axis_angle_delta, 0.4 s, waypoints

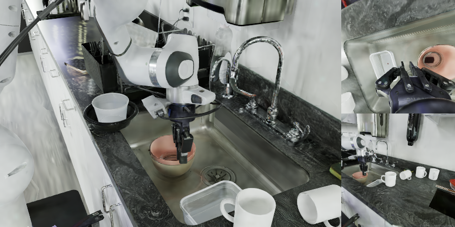R 464 163 137, -11 -22 -97, 21 95 -24, 23. Camera 86 -514 727, 39 77 -50, 89 -45 0

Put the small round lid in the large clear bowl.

position: 0.7 5.2 -1.4; rotation: -0.12 0.16 -0.98 11.5; gripper: 1.8
